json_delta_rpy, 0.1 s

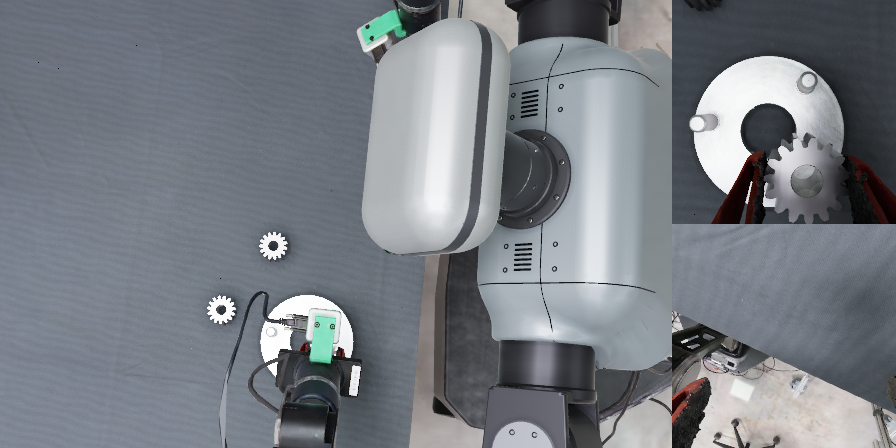R 111 -288 72, -12 18 -98, 37 -91 -21, 92. L 222 169 85, -1 -41 -91, -100 4 -1, 42. Camera 202 187 1257, 1 -17 -99, -100 -9 0

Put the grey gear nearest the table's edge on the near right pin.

{"left": {"position": {"x": -0.8, "y": -2.3, "z": -2.4}, "rotation": {"roll": -0.1, "pitch": 0.2, "yaw": -0.2}, "grip": 0.00}}
